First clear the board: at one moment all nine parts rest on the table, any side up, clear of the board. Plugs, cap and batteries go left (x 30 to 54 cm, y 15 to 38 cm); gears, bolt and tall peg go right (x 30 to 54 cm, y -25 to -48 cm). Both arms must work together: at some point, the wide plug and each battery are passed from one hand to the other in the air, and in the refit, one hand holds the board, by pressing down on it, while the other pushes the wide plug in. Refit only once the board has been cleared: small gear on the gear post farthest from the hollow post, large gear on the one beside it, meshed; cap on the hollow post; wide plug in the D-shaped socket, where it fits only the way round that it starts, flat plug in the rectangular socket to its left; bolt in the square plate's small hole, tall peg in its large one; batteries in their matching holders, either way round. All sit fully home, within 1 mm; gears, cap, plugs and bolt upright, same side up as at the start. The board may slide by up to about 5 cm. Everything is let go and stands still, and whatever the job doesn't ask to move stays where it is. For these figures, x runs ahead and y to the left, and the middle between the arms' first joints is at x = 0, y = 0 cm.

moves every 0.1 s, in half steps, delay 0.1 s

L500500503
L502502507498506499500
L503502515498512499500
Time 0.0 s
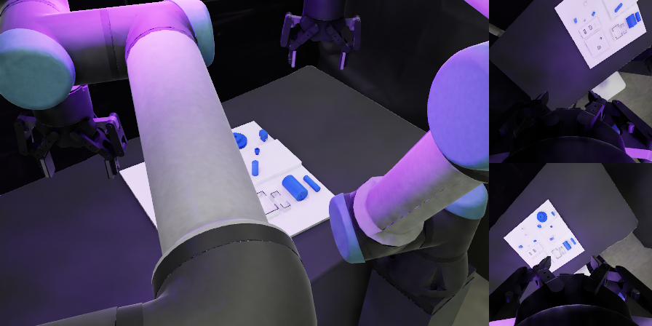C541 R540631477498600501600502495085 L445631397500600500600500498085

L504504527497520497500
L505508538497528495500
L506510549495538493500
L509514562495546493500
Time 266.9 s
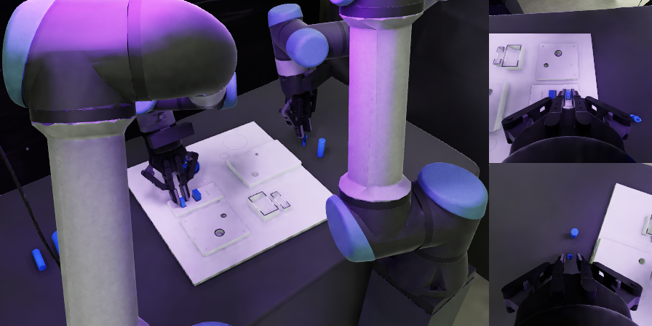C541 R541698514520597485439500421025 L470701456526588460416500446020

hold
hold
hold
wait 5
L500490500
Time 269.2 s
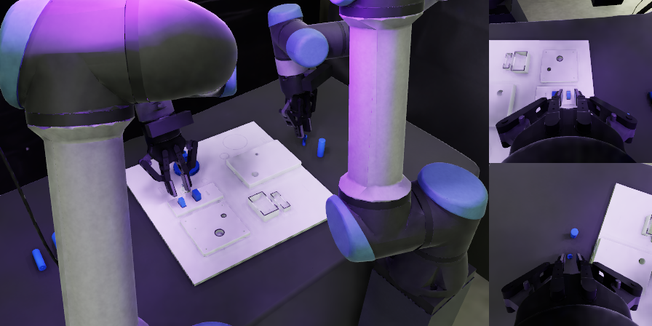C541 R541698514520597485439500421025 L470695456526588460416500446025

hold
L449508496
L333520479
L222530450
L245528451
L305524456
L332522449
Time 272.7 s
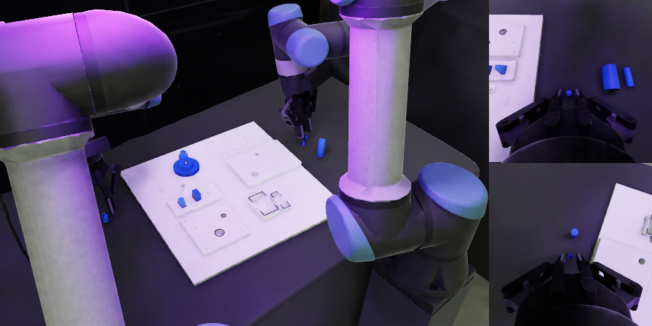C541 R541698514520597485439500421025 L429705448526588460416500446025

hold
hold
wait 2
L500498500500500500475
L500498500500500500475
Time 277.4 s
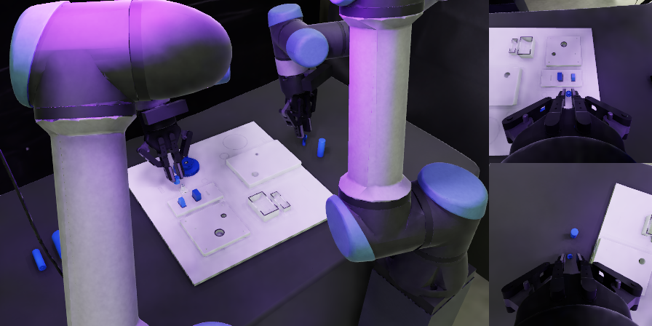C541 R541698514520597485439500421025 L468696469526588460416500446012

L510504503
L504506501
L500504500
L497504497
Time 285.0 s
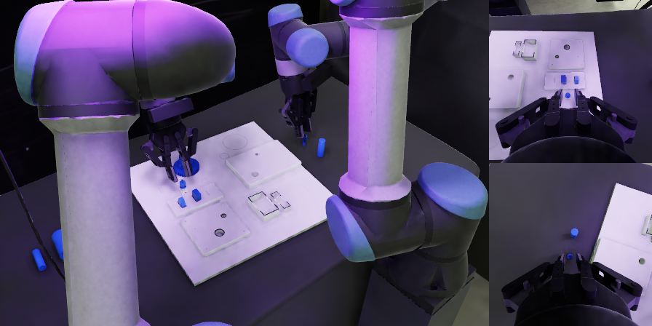C541 R541698514520597485439500421025 L469695469526587458416499446027

L501482506
L501486506
L501492506
L500496503
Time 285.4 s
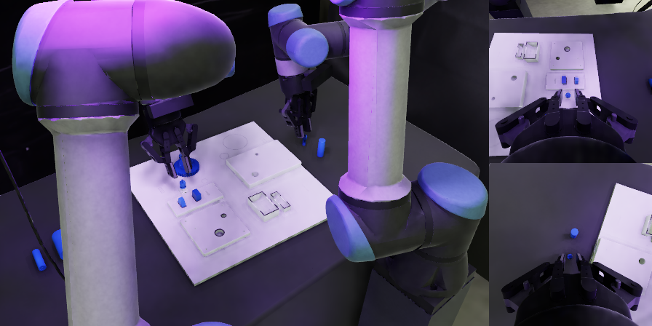C541 R541698514520597485439500421025 L469693469526587459416499446027

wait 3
L500504500
L500504500
L501504498
L501504498
L501504498
L500504497
L478504489
L418506464502500501500
L336510425
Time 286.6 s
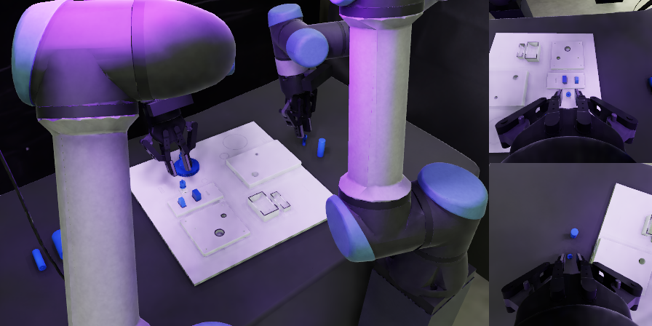C541 R541698514520597485439500421025 L468692469526588459416500446027

L253510372
L284506384
L246504340
L313500372
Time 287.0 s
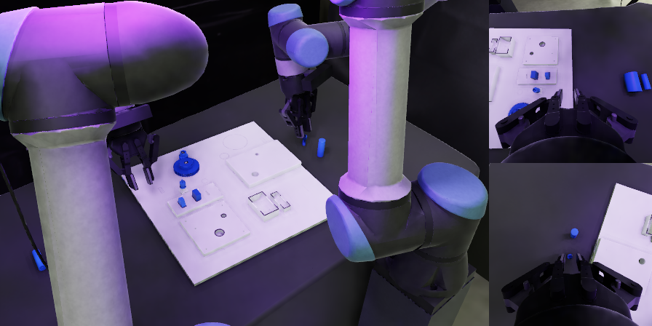C541 R541698514520597485439500421025 L442694457526588460416500446027

L288500330
L344498366
L327498332
L335498323
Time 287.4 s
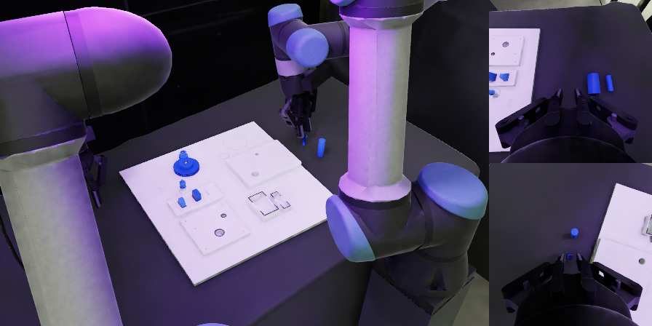C541 R541698514520597485439500421025 L420695439526588460416500446027

L356496338500502500500
L397496376
L437494422
L466494456
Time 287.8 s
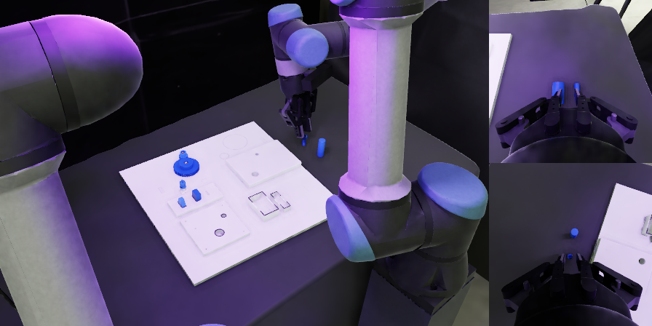C541 R541698514520597485439500421025 L404695421526588459416500446027

L484494479
L490494490
L495494493
L497496497
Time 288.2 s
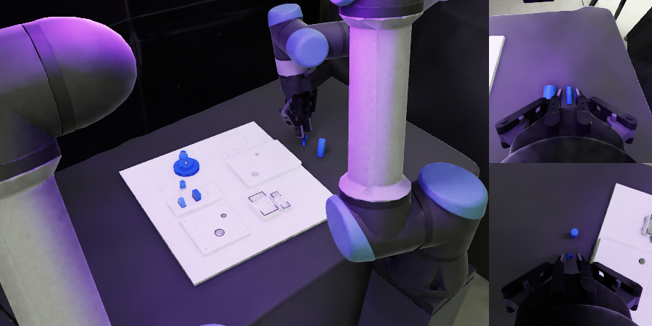C541 R541698514520597485439500421025 L402695419526588459416500446027

hold
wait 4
L502522501
L502558501
L503578500
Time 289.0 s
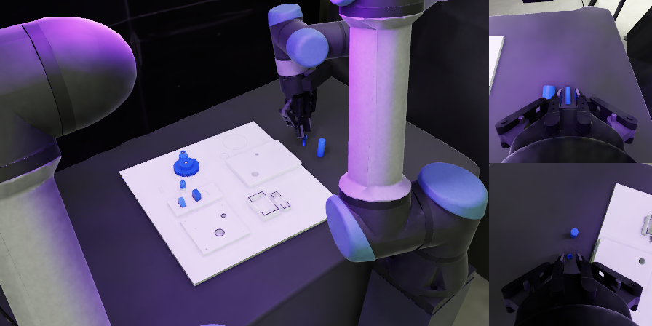C541 R541698514520597485439500421025 L402695419525588460416500446027

L503572500
L503554500
L503534500
L503520500
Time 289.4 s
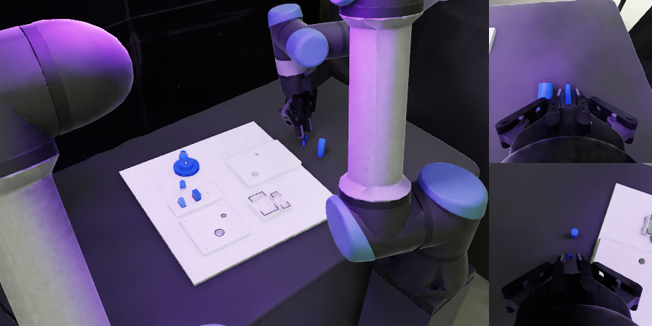C541 R541698514520597485439500421025 L402702419525588460416500446027

L503512500
L503508500
L503504500
hold
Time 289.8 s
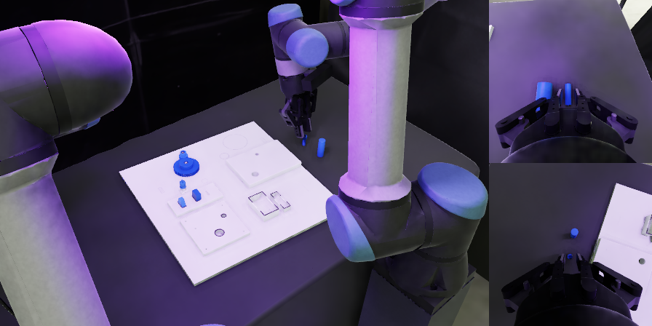C541 R541698514520597485439500421025 L402704419525588460416500446027

hold
hold
hold
L498498499500502500473
L498498499500502500473
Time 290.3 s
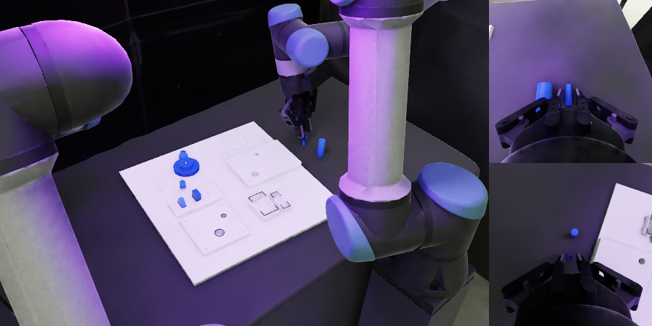C541 R541698514520597485439500421025 L402704419525588459416500446027

L498498499500502500473
hold
L499498502500500500483
L499498502500500500487
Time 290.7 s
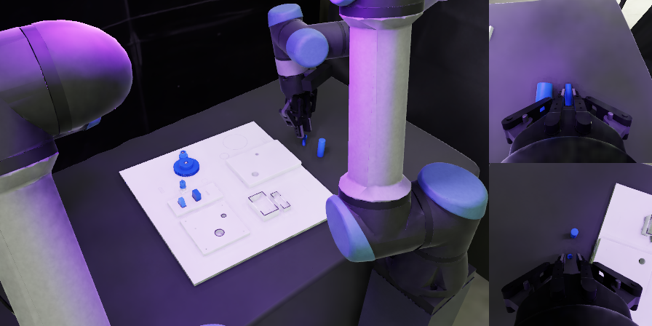C541 R541698514520597485439500421025 L402704418525588459415500447013

L499498502500500500487
L499498502500500500487
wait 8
L500492500
L500484500
L500476500
L500468500
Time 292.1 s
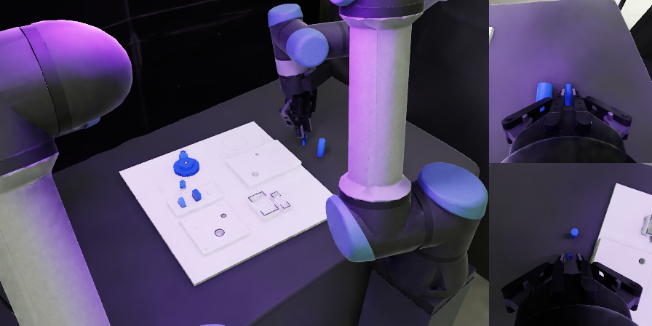C541 R541698514520597485439500421025 L402703419526587459415500447013

L500464500
L500462500
L500460500
L500460500
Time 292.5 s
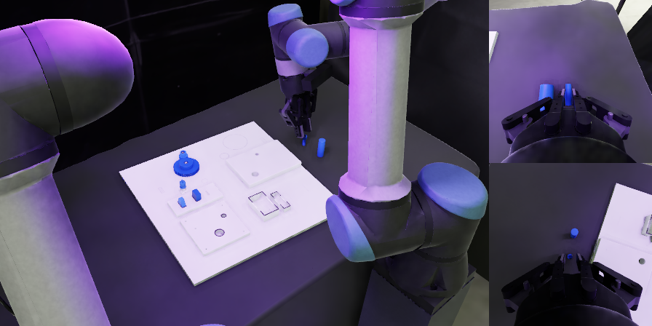C541 R541698514520597485439500421025 L402699418526587459415500447013

L500460500
L499460502
L499460502
L499460502
